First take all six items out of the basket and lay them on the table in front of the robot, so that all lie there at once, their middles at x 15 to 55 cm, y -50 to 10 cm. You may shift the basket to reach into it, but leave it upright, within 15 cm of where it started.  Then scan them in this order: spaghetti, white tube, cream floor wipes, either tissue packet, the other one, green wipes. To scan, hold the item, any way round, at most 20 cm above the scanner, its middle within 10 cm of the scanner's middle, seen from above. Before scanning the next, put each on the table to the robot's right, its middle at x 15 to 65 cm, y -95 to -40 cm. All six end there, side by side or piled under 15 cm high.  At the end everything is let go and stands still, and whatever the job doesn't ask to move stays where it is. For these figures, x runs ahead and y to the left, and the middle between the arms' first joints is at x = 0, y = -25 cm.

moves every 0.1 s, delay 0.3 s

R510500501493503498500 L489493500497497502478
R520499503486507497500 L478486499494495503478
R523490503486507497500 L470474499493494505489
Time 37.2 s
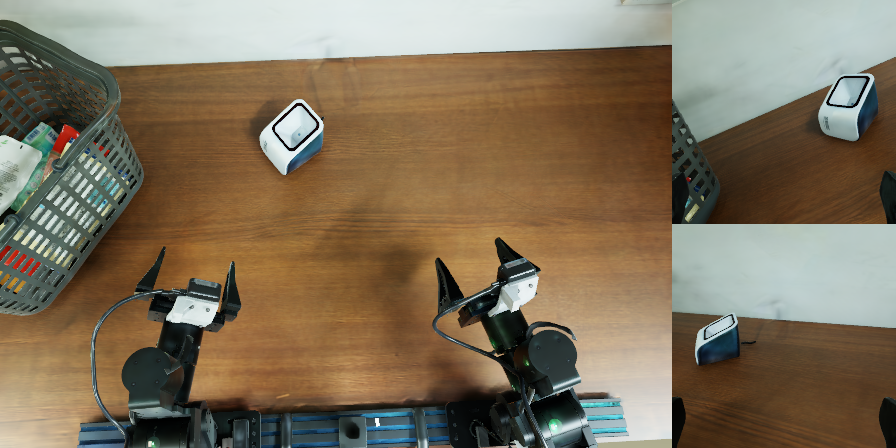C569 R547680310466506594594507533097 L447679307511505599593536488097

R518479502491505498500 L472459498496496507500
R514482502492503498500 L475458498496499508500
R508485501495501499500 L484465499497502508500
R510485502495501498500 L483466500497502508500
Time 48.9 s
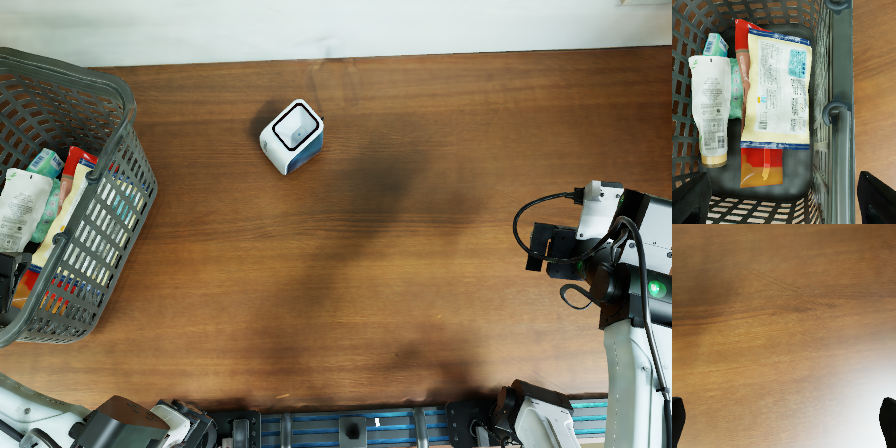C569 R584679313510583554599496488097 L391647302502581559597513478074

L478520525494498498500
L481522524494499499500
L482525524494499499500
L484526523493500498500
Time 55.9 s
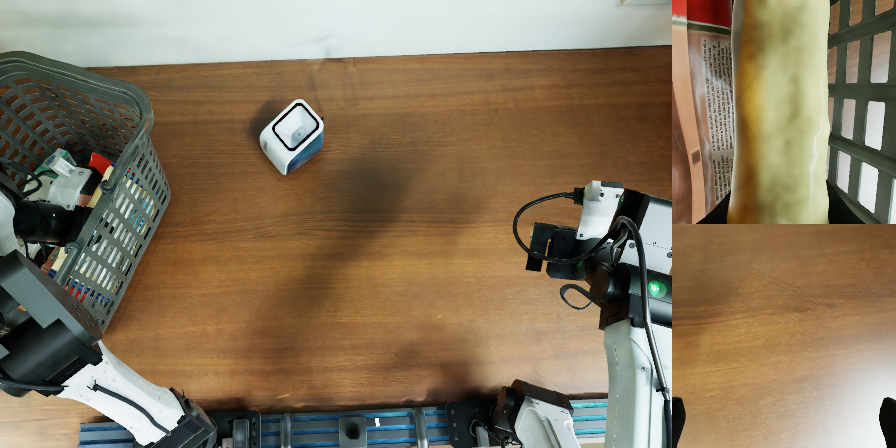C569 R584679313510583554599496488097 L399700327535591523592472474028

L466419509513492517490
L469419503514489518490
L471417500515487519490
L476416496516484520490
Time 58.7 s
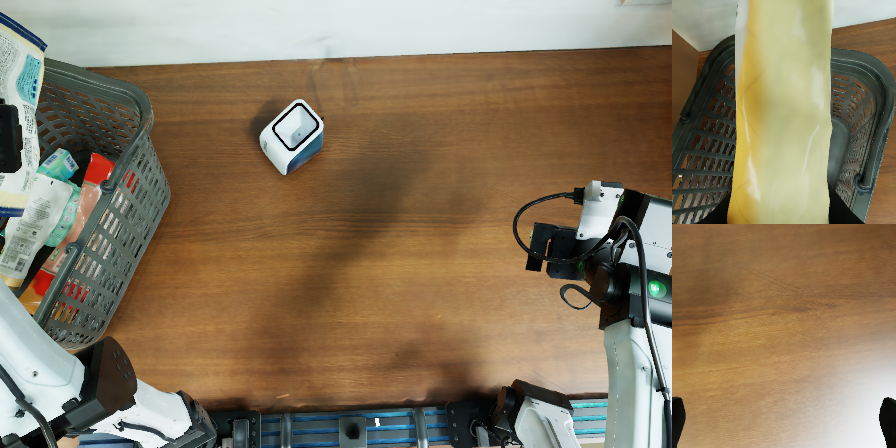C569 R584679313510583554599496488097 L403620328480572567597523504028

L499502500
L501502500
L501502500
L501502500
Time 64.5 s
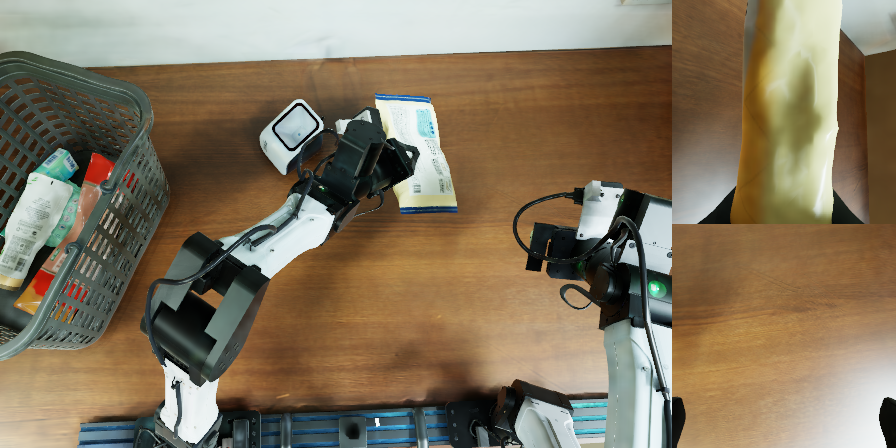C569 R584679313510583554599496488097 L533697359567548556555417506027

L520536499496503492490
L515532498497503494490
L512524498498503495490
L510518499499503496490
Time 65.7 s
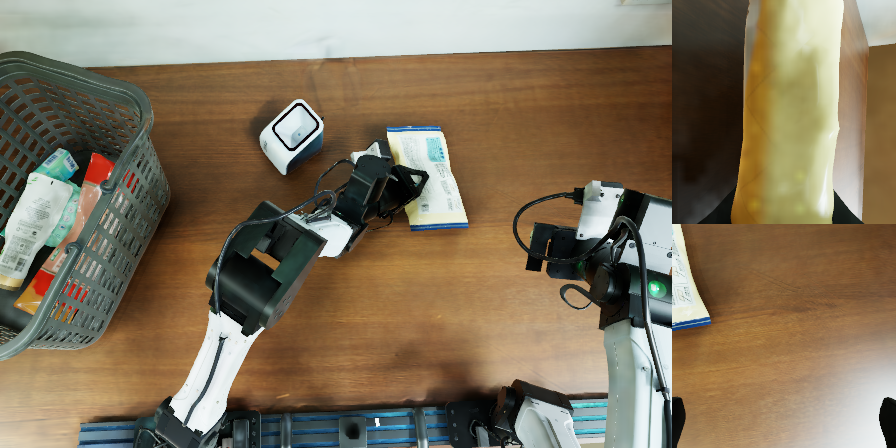C569 R584679313510583554599496488097 L539722360573542553545411509027

L505509498
L505508498
L504508498
L504507498
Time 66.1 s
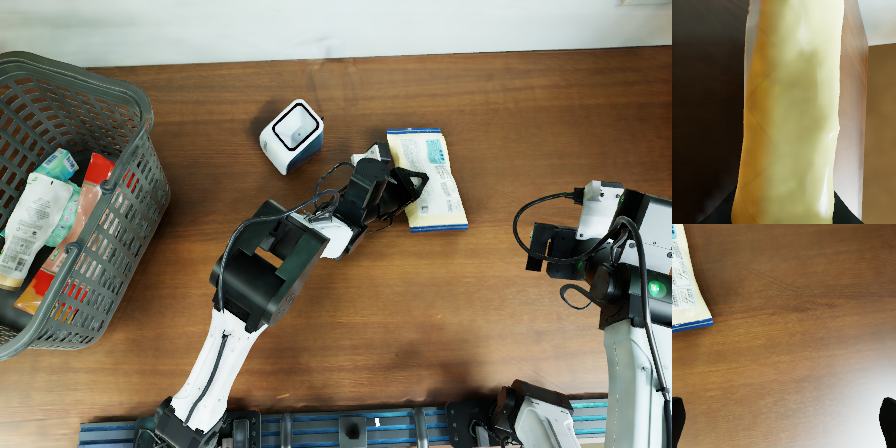C569 R584679313510583554599496488097 L540722360574541553543410509027

L504507498
L505507498
L504507498
L504507498500501502518
L503506498500501502518
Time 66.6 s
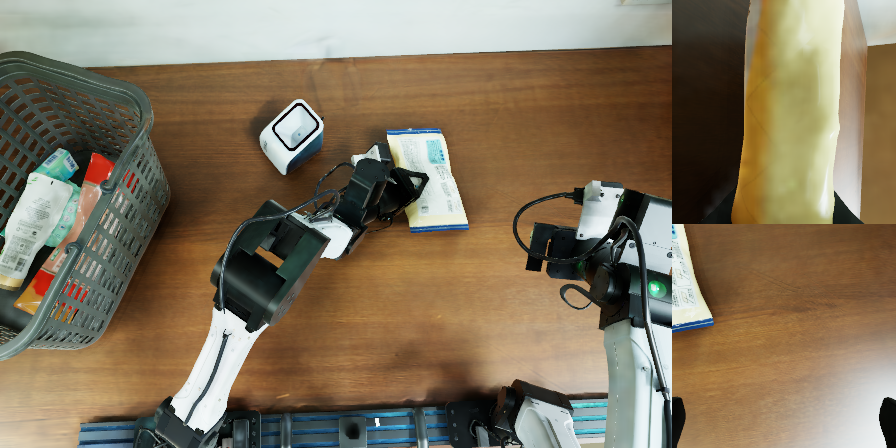C569 R584679313510583554599496488097 L540722360575540553542410509027

L503506498500501502515
L502504498
L501504498
L500504498
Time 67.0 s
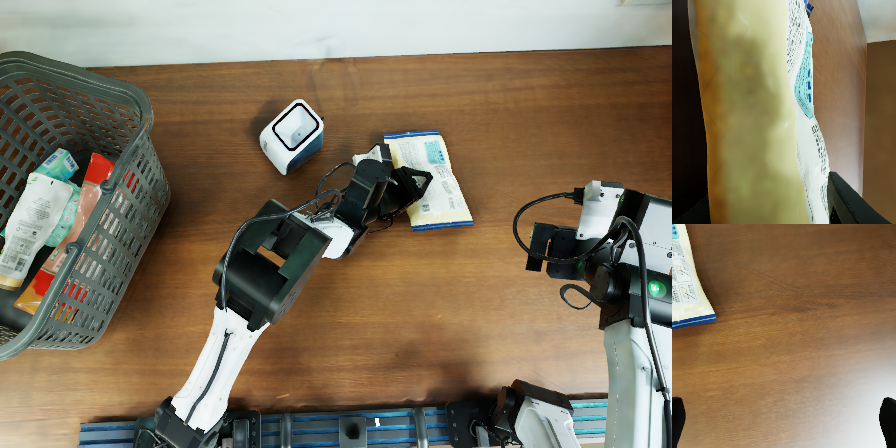C569 R584679313510583554599496488097 L541723360575540552543410507043

L500504498
L500504498
L500503498
L499503498
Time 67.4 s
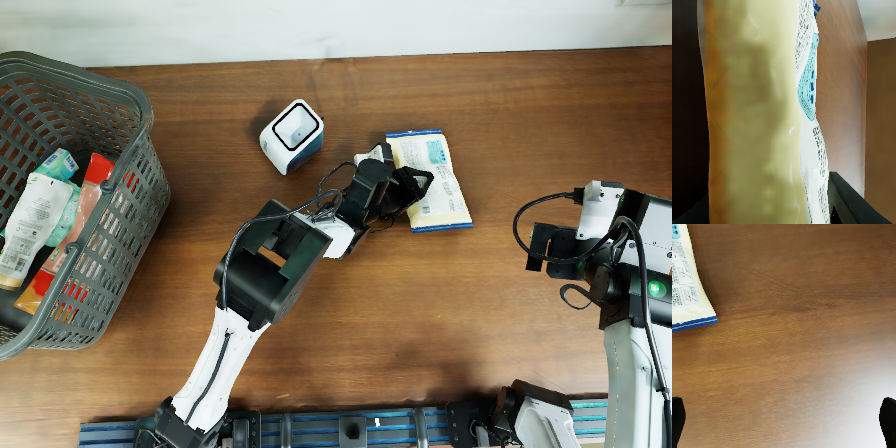C569 R584679313510583554599496488097 L541723360575540552543410507043

L499503498
L499503498
L499503498
L499503498
L499503498
L499503498
L499503499
L499503499
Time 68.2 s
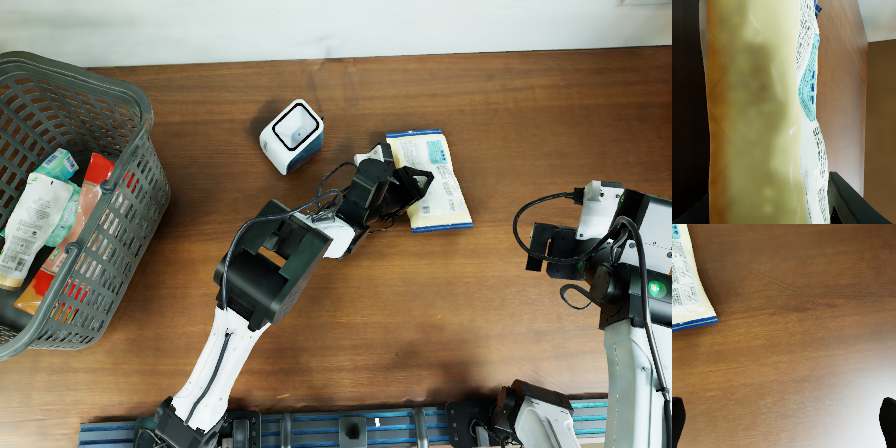C569 R584679313510583554599496488097 L541723360575540553543410507043

L499502499
L499502499
L500502499
L499502499
L489502492
L478501484
L466499477
L460495476
L458492477
L456486481501500502500
L456480483503499503500
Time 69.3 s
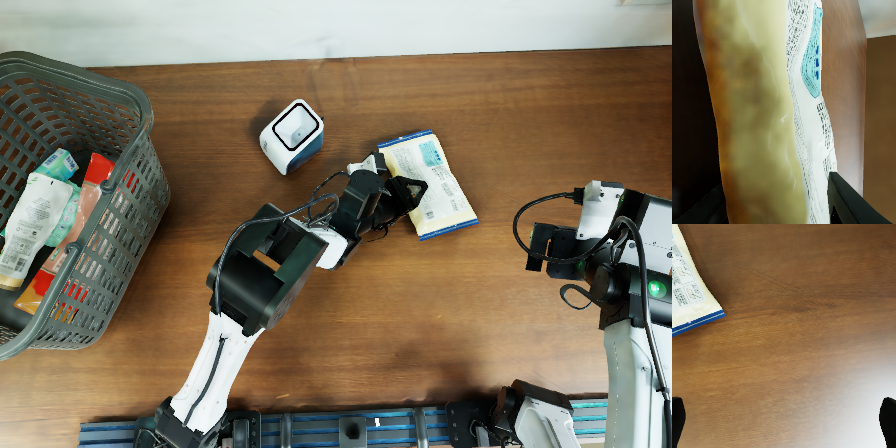C569 R584679313510583554599496488097 L536723352575541552543410508043

L458474485504498503500
L453460486506498504500
L448445488508499505500
L446429493511499506540
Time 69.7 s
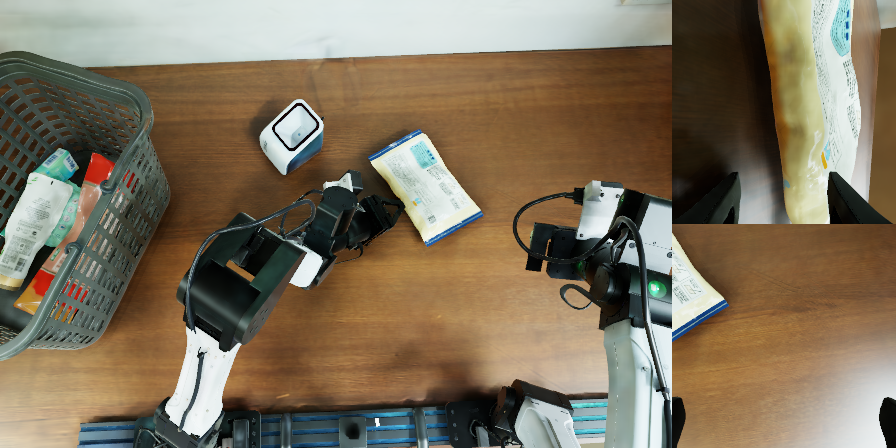C569 R584679313510583554599496488097 L521723341573548549548414513043

L468430506515501501540
L470426507517502501532
L462432502513502505514
L452420502515502508507
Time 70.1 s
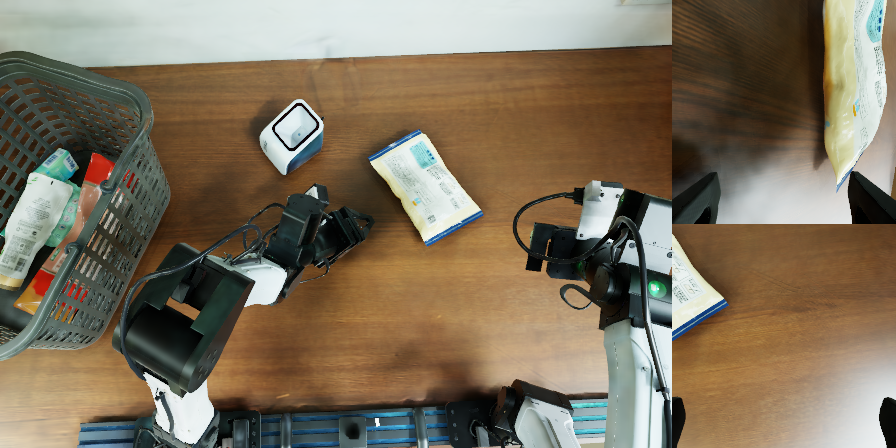C569 R584679313510583554599496488097 L506713334566557549557419517086

L469427510519502503500
L472422515520503504500
L465420512517503506500
L471425516519502503500
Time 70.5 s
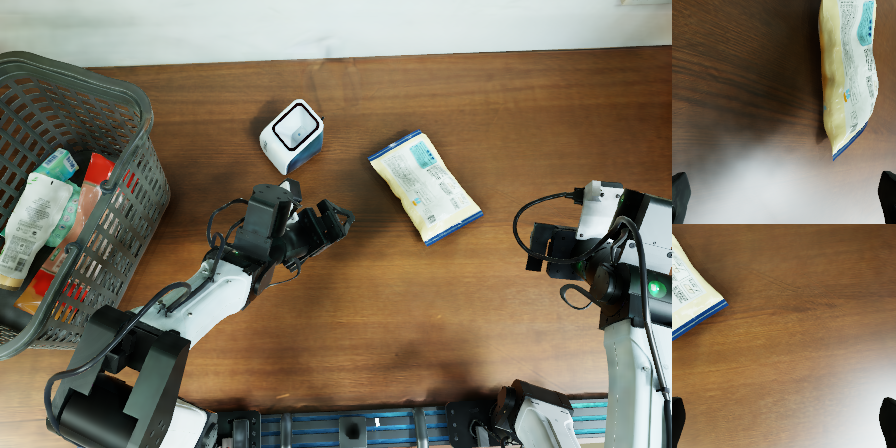C569 R584679313510583554599496488097 L493703329560565546566427518096

L487433522522503499500
L481436514517503503500
L464428508514502507500
L470426515519502505500
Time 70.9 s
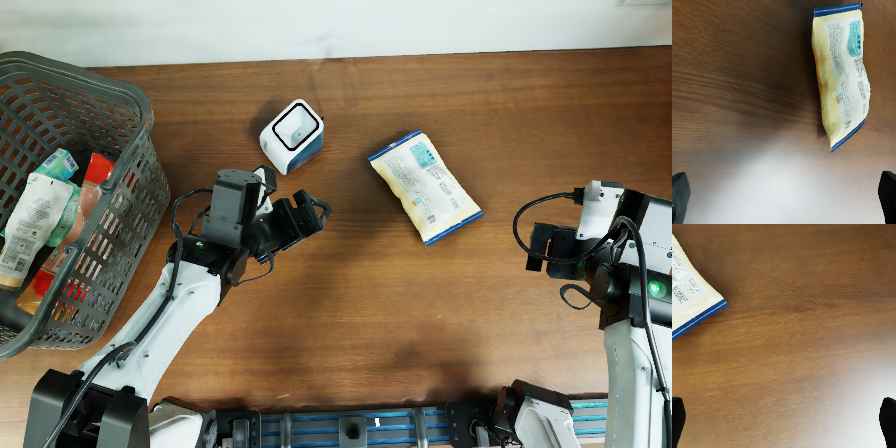C569 R584679313510583554599496488097 L486693329556567548570430514096

L467416517523503506500
L460420509518504509500
L467430511518503507500
L465425513521504508500
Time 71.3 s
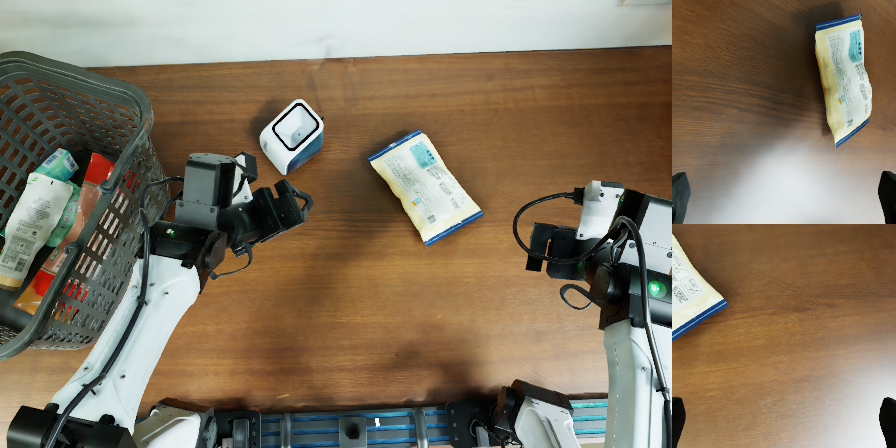C569 R584679313510583554599496488097 L477683328551573545577438516096

L458426506518504511500
L465435509518503509500
L461436511519504511500
L452440506514504513500
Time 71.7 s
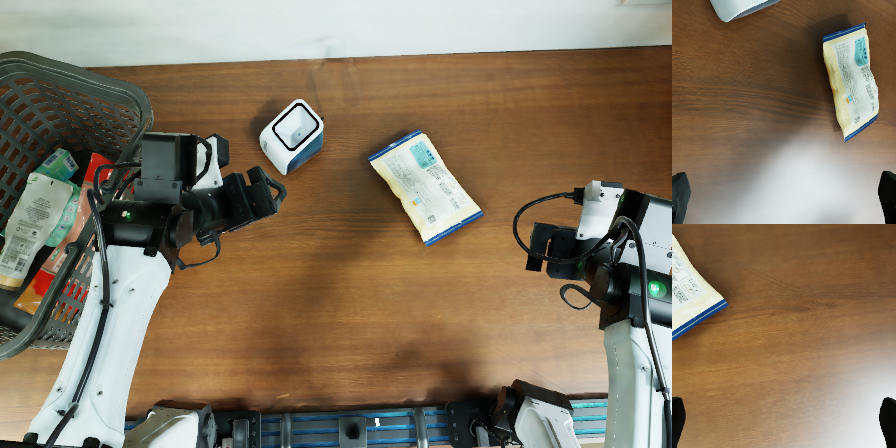C569 R584679313510583554599496488097 L464670327544578545583445515096

L446439508515503514500
L450443510517505514500
L455452507516505513500
L454459506515505513500
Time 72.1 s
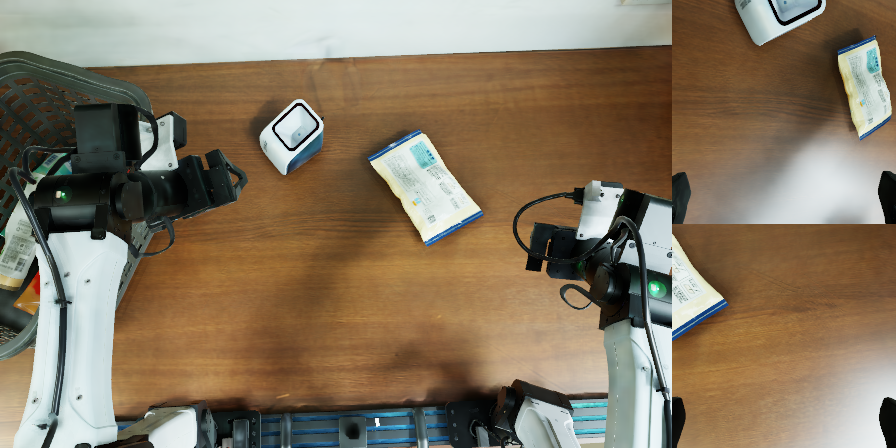C569 R584679313510583554599496488097 L451657328536581547588454512096

L453463505514505513500
L452465504513505513500
L452469504513505512500
L452473504513506512500
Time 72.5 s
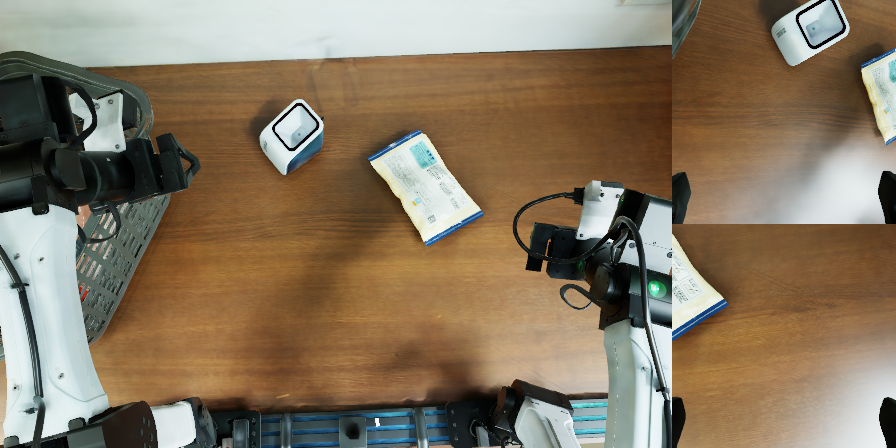C569 R584679313510583554599496488097 L435651328529583547593463509096

L453476503512506512500
L454479503511506512500
L454482503511506513500
L453485502510506513500
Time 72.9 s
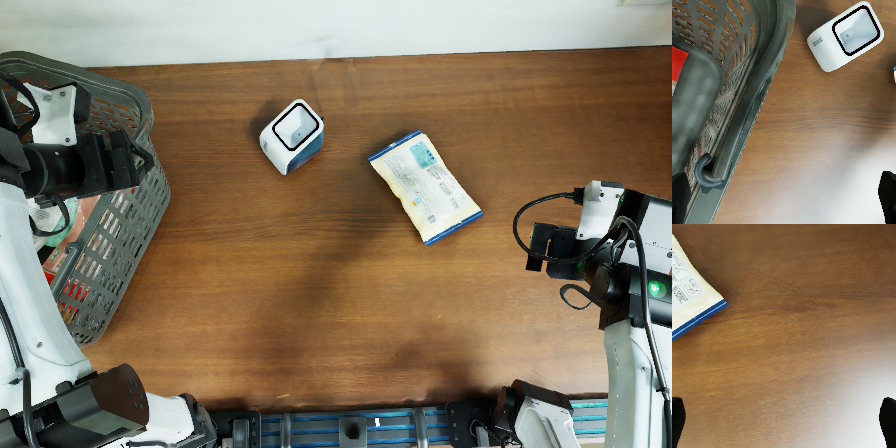C569 R584679313510583554599496488097 L422650329524585547595469506096

L454489500509507513500
L454492499508507513500
L455494498507507513500
L457499496505508514500
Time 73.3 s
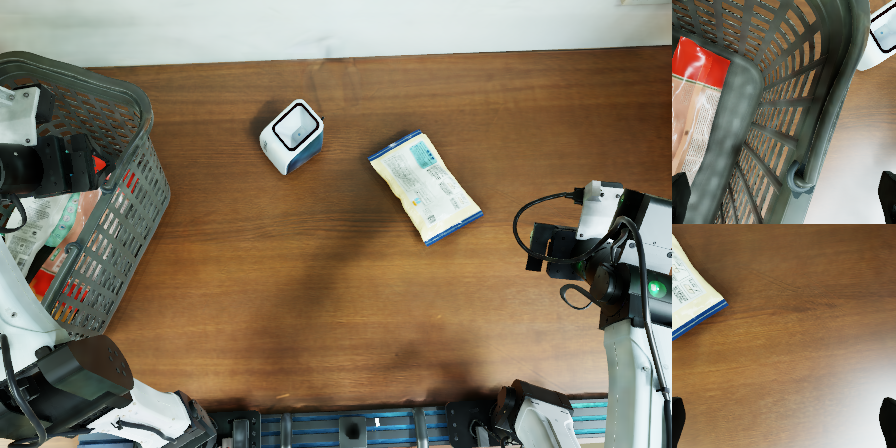C569 R584679313510583554599496488097 L407654330521587545597476501096

L459504494503508514500
L460507493502509514500
L464512491500509514500
L467517490499509514500
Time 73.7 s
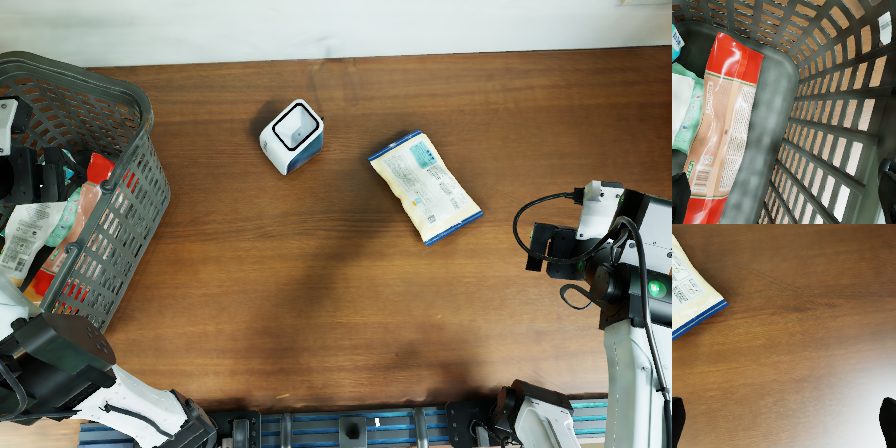C569 R584679313510583554599496488097 L396661328519590540598481495096

L470522488498509514500
L474526487497509513500
L477529486496508512500
L479528486495508511500
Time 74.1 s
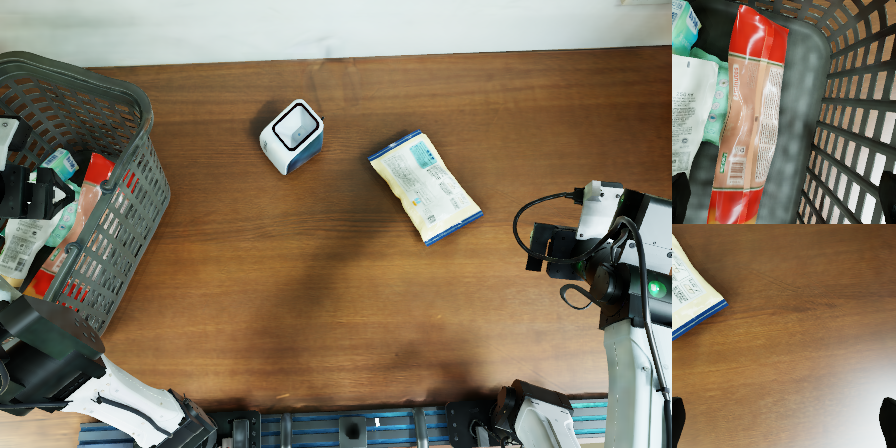C569 R584679313510583554599496488097 L390670326516593534598488487096

L481528486496507511500
L482529488497507511500
L485529487497506511500
L488525490498505510500
